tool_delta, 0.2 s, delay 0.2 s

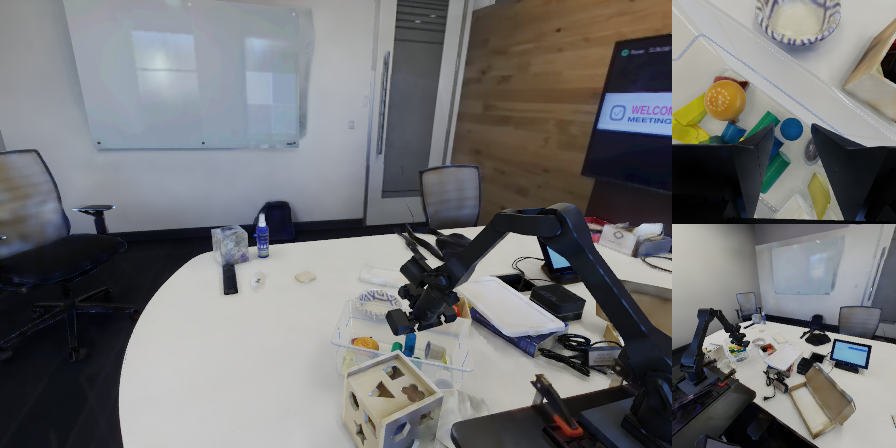R 232 590 777, -15 91 40, 93 -1 37, 42. Camera 671, 1 35 94, 100 -4 0

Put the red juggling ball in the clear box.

R541547451502495476510
